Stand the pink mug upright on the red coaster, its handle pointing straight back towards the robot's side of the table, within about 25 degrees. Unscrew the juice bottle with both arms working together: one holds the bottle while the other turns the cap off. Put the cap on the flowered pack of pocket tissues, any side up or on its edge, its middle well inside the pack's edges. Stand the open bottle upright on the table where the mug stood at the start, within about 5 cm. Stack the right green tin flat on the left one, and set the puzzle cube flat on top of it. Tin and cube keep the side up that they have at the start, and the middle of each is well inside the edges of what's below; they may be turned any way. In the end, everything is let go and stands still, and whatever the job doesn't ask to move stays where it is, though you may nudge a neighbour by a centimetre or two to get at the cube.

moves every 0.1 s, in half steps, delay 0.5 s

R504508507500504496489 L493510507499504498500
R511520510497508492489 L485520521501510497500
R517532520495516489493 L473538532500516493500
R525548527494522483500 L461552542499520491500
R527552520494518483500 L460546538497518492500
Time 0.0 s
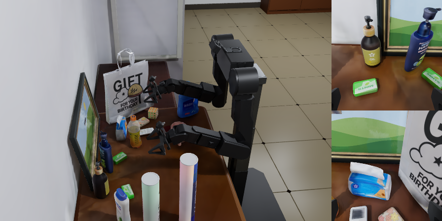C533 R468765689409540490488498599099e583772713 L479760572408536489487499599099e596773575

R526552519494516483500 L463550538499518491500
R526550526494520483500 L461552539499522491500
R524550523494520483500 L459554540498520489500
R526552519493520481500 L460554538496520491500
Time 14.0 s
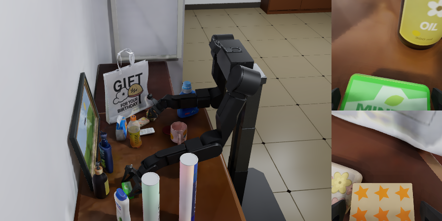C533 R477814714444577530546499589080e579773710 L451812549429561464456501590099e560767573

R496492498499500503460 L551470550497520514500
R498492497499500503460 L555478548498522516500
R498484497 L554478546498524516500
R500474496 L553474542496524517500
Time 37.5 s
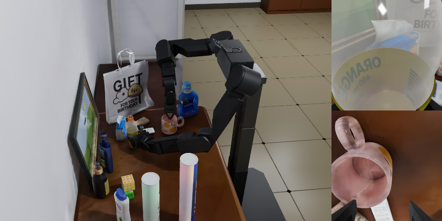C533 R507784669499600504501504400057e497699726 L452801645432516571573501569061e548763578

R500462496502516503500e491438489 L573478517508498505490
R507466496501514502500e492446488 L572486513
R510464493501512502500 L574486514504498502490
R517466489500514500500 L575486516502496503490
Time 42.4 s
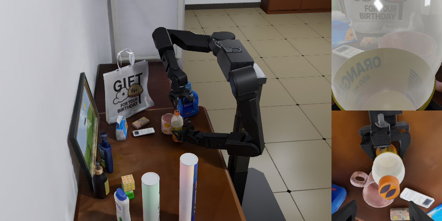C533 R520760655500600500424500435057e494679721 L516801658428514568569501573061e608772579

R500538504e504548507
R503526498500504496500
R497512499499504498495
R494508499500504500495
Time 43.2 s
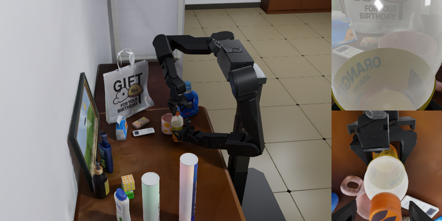C533 R518773656500600501425501433057e494690721 L516801658428514568569501573061e608772579

R498504501500502500460
R498502501500502500460
R501502502500502500462
R501502502500502500469
R501502502499454498469
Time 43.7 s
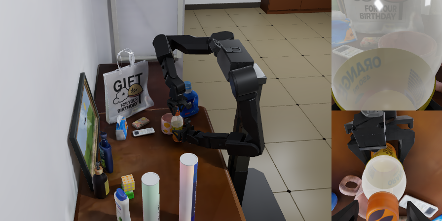C533 R517773656500600501425500434052e494690721 L516801658428514568569501573061e608772579

R501500502499408498469
R496500500504394502490e486496457
R500502496504390502490e490522459
R498502494503392501490 L497500495
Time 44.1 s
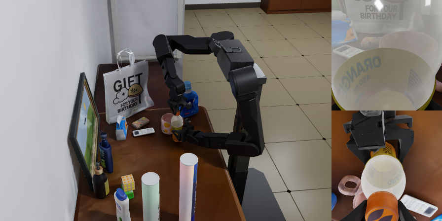C533 R517773656500600500425500434032e494689721 L516801658428514568568501573061e608772579

R501498490501392502490 L498500494
R508498490498392501490 L498500494
R500500500500500500490
R500500500500500500490 L501494497
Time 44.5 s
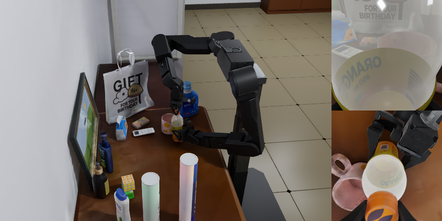C533 R517773657501600499480500402032e493688717 L516801659428514568568501573061e608772580

R501500490495494503490 L502500496
R506498498 L505496504
R503496498 L505496504
R505496497 L505494504
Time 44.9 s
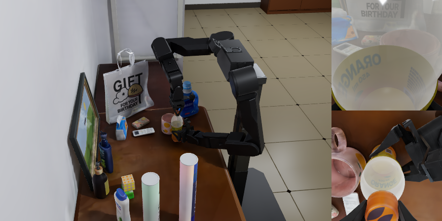C533 R517773656504600499523498403032e492691715 L515802658427515567568500574061e608772580

R505498497 L505496504
R505498497 L505496504
R505498497500488500490 L505496504
R503496498499478503490 L503494505
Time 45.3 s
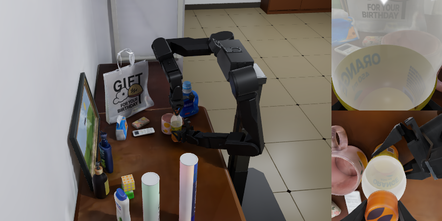C533 R516773656502600498523498403032e493691716 L515802658427514566567500574060e608772580

R507496503499470503490 L503494505
R507496503504466502490e488436455 L504494502
R507496503504462502490e489438450 L503496505
R503496501503458505490
R506496501502458503490
R504498500502456503490
R503498501502458503490e498478475
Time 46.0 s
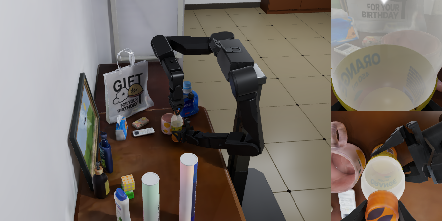C533 R517773656504600497535496406032e492686714 L515802658427514567568500574060e608772580

R503500501502460503490e499490484
R503492501501480502490
R500484500501494502490
R500464500e503490519
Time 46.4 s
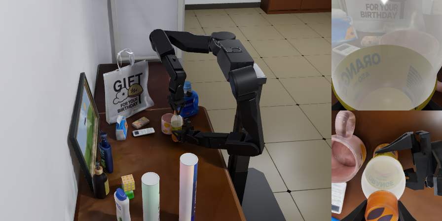C533 R517772657503600498558496419032e491676707 L515802658427515567568500573060e608772580

R500446500e507478529
R495432496493500504490 L496500493
R491428501 L496500493
R474460522499510503490 L496500493
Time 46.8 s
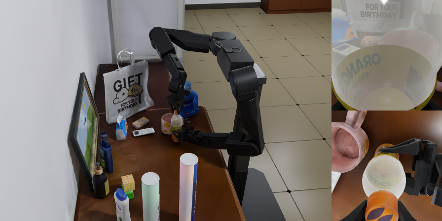C533 R517772657503600499573498432032e491672705 L516802658427515567568500573060e608772580

R456498538500522500490e515508567 L496500493
R450516544502526499490e514528570 L496500493
R447528539500530500490 L496500493
R446528535501526502490 L497500495
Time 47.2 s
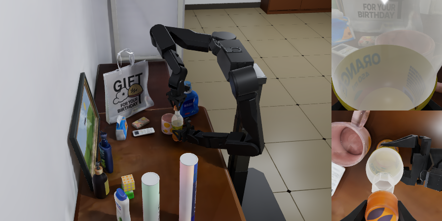C533 R516763656502600500573498432032e492669709 L516802659428515568569500572060e608772580

R443528537501526502490 L498500497
R442530542501528502490e516536551
R441532545501528502490e516542551
R451534541499530498490
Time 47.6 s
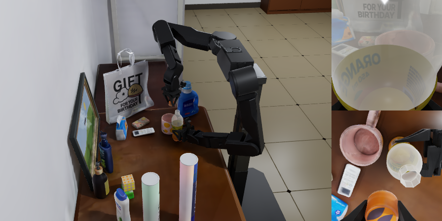C533 R508762663502600500564499423032e495668720 L516802659428515568569500572060e608772580

R442528540501528502490
R438526537501528502490
R441528541501528502490
R444530543502528499490e513534527
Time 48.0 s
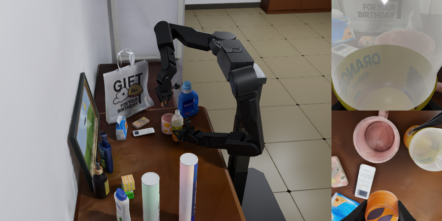C533 R498767670501600500550499413032e497672728 L516802659428515568569500572060e608772580

R444530543502528499490e514536525
R442532542501528502490
R442532542501530502490
R440534539499532503490
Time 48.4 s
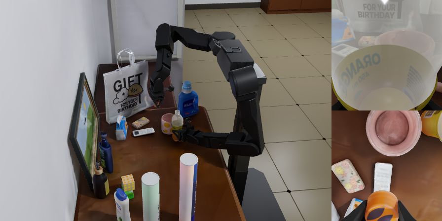C533 R487773677500600500534500406032e500678734 L516802659428515568569500572060e608772580

R460532533500524500490
R466538532502526499490
R464544528500530500490
R466554524500530500490
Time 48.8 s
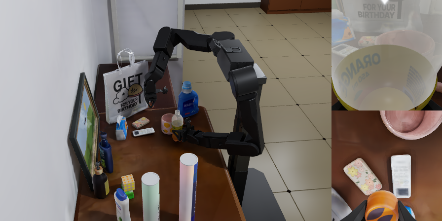C533 R477779685500600500516500401032e501685737 L516802659428515568569500572060e608772580

R471554518501526497490
R476550504501522497490
R478550495500522500490
R489546490498518501490
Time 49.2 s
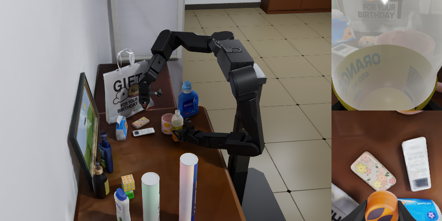C533 R468785691500600499498499400032e502690738 L516802659428515568569500572060e608772580

R496542491500516500490
R499536487499514498490
R497532481499510498490
R498522482
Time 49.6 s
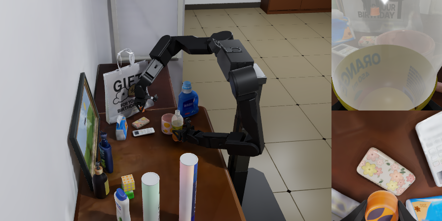C533 R463796697500600500479500402032e502698737 L516802659428515568569500572060e608772580

R499520484499504498490
R499516484497506499490
R501518483497506499490
R502514482
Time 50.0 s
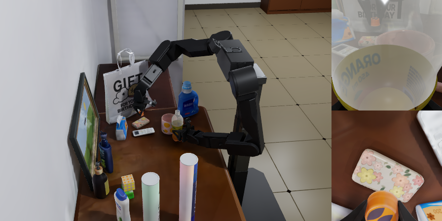C533 R462804698500600500468500405032e502704734 L516802659428515568569500572060e608772580

R501514480499502498490
R500514478500504500490
R502516477497504499490
R505512478
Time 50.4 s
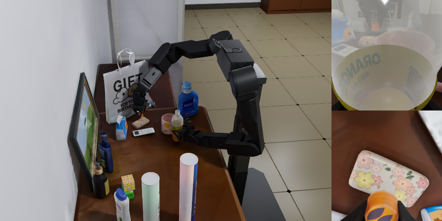C533 R461808699500600501463501407032e502707733 L516802659428515568569500572060e608772580

R501506483
R500500481
R500500478
R502500477
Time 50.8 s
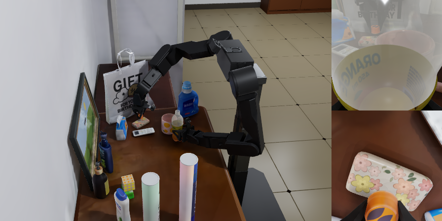C533 R461810699499600501460501408032e503710732 L516802659428515568569500572060e608772580

R502500477
R501500483
R501500490
hold
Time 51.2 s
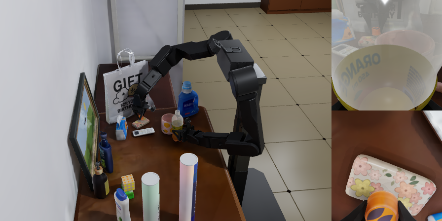C533 R461811699500600501459501409032e503711731 L516802659428515568569500572060e608772580

hold
hold
R496504500
R493510504501502502490 L500502500
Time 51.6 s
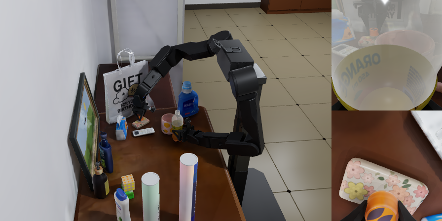C533 R462811697500600500460500408032e502711730 L516802659428515568569500572060e608772580

R492518510
R494526513 L500502500
R498524511 L500502500500500500514
R499520510 L500502500500498500509
R500512507 L500500500500498500534
R501506509 L499496503501500502527
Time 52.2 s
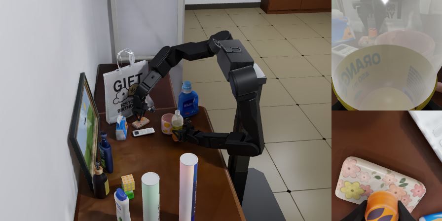C533 R461812696499600500460499409032e502711729 L516802659428515568569500572060e608772580

R502504506504500500525 L500496504501500502517
R503502505503500501525
R504500502502500499523 L505496497
R507500503502500499506 L511494491
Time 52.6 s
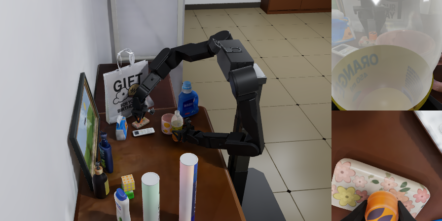C533 R460815696499600499458499409032e502713728 L516802659428514568569501573072e608772579

R503488505 L526492478
R504476502 L540490467
R501448502 L541490464
R497426507 L532490468
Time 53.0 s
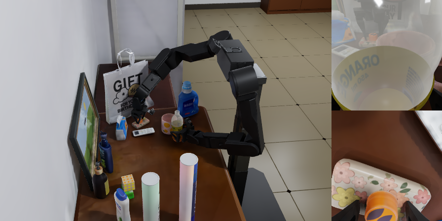C533 R460816696499600500458499409052e502714727 L516802659428514568569501573093e609772579

R485432514 L516488480
R490442514 L512490482
R502452511 L514492484
R504452509 L517496482
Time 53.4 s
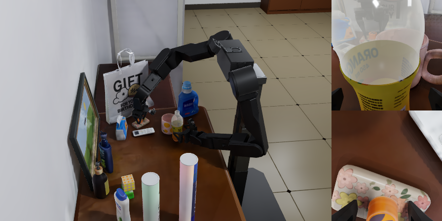C533 R463815695501600501459502409055e502713728 L521801655428515568569502572093e612770576

R494454513 L515498486
R493468512 L508496490
R497476514 L510494489
R500478514 L515496486
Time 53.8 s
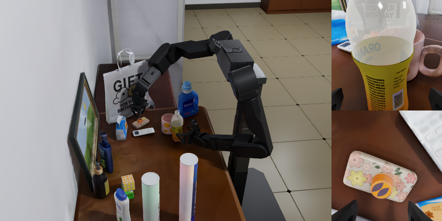C533 R461804695500600501459501409055e501706732 L525800651428514568569502572093e616769572

R496472517 L518498484
R495476515 L515500486
R498484516 L511494488
R500490514 L510494486
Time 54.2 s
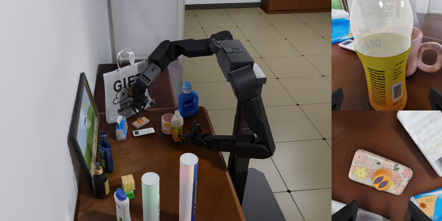C533 R461798694500600501459501409055e502703734 L527800649428514568569502572093e618767570

R498492516 L512496485
R498492516 L510498489
R496492517 L506496494
R496492512 L502496499
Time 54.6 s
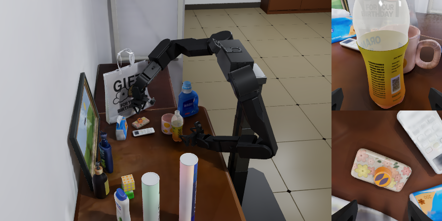C533 R461795694500600501459501409055e502701734 L529800647428515568569502572093e620766569

R498494504 L501496497
R500498500
hold
hold
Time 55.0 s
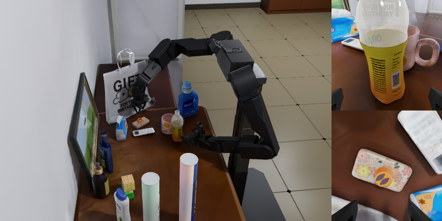C533 R461795695500600501459501409055e502701735 L531799646428515568569502572093e621765567

hold
hold
hold
hold
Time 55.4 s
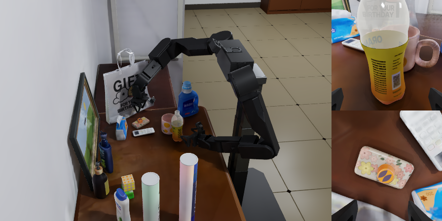C533 R461794696500600501459501409055e502700736 L530799646428514568569502573093e622765567

hold
hold
hold
hold
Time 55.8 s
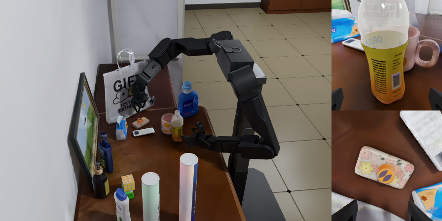C533 R461794696500600501459501409055e502700736 L531799645428514568569501573093e622765567

hold
hold
hold
hold
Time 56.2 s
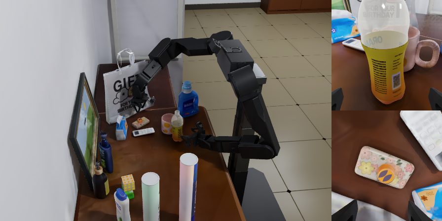C533 R461794696500600501459501409055e502700736 L531799645428514568569501573093e622765567

hold
hold
